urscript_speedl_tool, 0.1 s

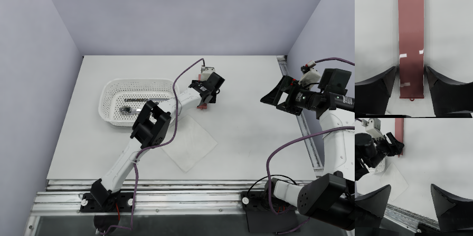R 347 624 424, -37 62 69, 86 51 0, 83. L 122 834 598, 4 70 71, 100 1 -7, 64. Camera 856, 0 87 50, 100 0 0

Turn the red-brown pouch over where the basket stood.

speedl(in_tool([0.000, 0.000, 0.000, 0.00, 0.00, 0.00]), a=5) # right
rq_move(0) # right
speedl(in_tool([0.082, -0.008, -0.109, 0.00, 0.00, 0.00]), a=5) # left
rq_move(61) # left
